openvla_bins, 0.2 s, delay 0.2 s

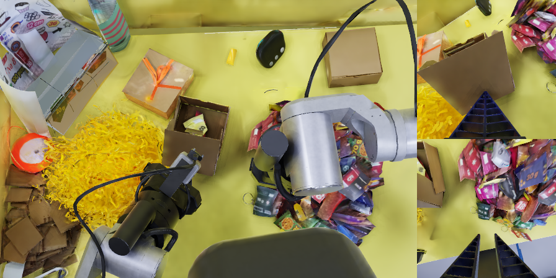R 133 85 966, -1 20 98, 98 20 -4, 25. L -40 52 1059, 36 -51 78, 81 59 1, 0. Camera 1122, 0 -20 -98

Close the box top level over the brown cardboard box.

128 128 128 128 128 128 64 130 118 130 126 130 127 0
